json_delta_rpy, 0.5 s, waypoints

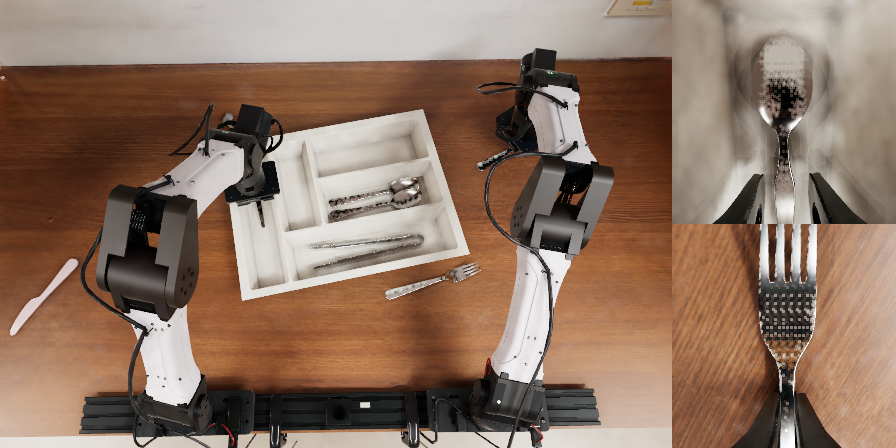R 526 -392 14, 11 -22 -97, -88 -47 1, 8. L 413 164 25, 15 3 -99, 19 -98 0, 24. Camera 23 4 882, 35 0 -94, -1 -100 0

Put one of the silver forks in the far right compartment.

{"right": {"position": {"x": 13.0, "y": 2.8, "z": 64.3}, "rotation": {"roll": 0.0, "pitch": -5.5, "yaw": -1.9}, "grip": 0.00}, "left": {"position": {"x": 10.5, "y": 10.6, "z": 78.4}, "rotation": {"roll": -0.4, "pitch": -4.2, "yaw": -4.0}}}
